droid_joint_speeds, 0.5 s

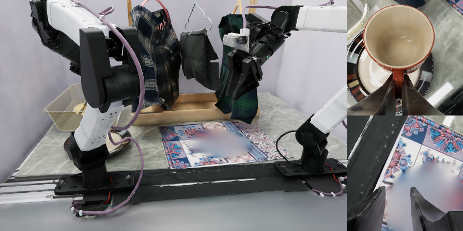R joints 42 62 64 -66 -47 -67, 94 -83 232, -28 74 -61, 88 45 14, 28. L joints 37 48 65 -85 52 72, 169 297 258, 66 -49 -58, -66 -74 -13, 7. Camera -544 151 439, 91 -9 -39, -10 -99 0

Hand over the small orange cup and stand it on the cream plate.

[0.00, 0.00, 0.00, 0.00, 0.00, 0.00, 0.68, -0.08, 0.23, -0.07, 0.61, -0.15, -0.47, 1.00]
